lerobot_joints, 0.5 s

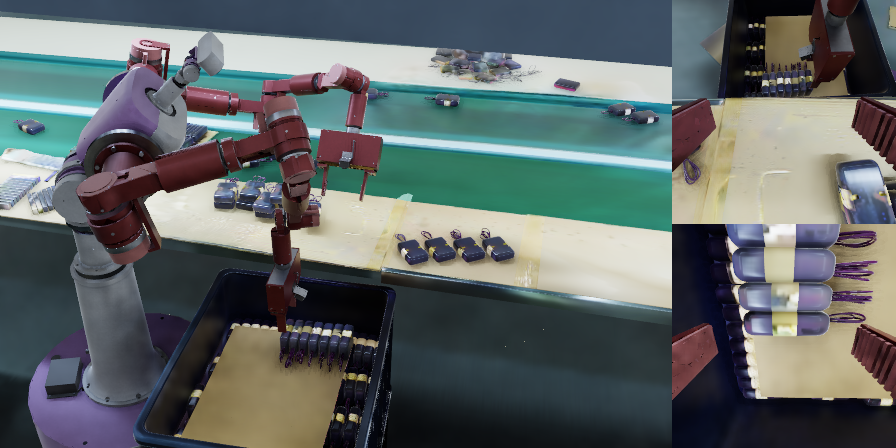R joints 59 91 -48 -98 99 42 109, 337 -182 -87, 2 -2 -100, -33 -94 1, 92. L joints -33 87 -31 -67 -98 87 51, 505 -15 164, -25 -60 -76, -93 37 1, 92. Camera 266 -1612 1173, 11 82 -56, 99 -14 0
{"right_j1.pos": 59.1, "right_j2.pos": 91.0, "right_j3.pos": -47.9, "right_j4.pos": -98.4, "right_j5.pos": 98.9, "right_j6.pos": 42.3, "right_j7.pos": 109.3, "right_grip.pos": 100, "left_j1.pos": -32.7, "left_j2.pos": 87.4, "left_j3.pos": -31.3, "left_j4.pos": -66.5, "left_j5.pos": -97.6, "left_j6.pos": 87.2, "left_j7.pos": 50.6, "left_grip.pos": 100}

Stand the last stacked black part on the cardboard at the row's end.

{"right_j1.pos": 69.5, "right_j2.pos": 78.5, "right_j3.pos": -41.5, "right_j4.pos": -99.2, "right_j5.pos": 110.4, "right_j6.pos": 53.4, "right_j7.pos": 92.1, "right_grip.pos": 100, "left_j1.pos": -32.7, "left_j2.pos": 87.4, "left_j3.pos": -31.3, "left_j4.pos": -66.5, "left_j5.pos": -97.6, "left_j6.pos": 87.2, "left_j7.pos": 50.6, "left_grip.pos": 100}
